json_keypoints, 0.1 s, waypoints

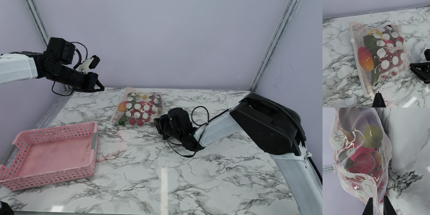R 433 16 46, 74 57 -36, -28 -22 -93, 13. L 451 238 211, 54 -49 -68, -41 -86 30, 0. Camera -89 2 574, 76 -1 -65, 0 -100 2
{"right": {"points": [343.8, -52.1, 89.1, 437.3, 19.9, 61.8, 428.0, 12.5, 30.8]}, "left": {"points": [386.8, 297.2, 293.2, 447.0, 229.3, 214.1, 455.3, 246.5, 208.1]}}

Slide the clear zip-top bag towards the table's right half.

{"right": {"points": [301.8, -85.3, 98.1, 394.2, -15.1, 65.8, 388.7, -19.4, 47.0]}, "left": {"points": [398.7, 294.8, 282.9, 444.4, 213.4, 206.9, 458.3, 227.2, 203.0]}}
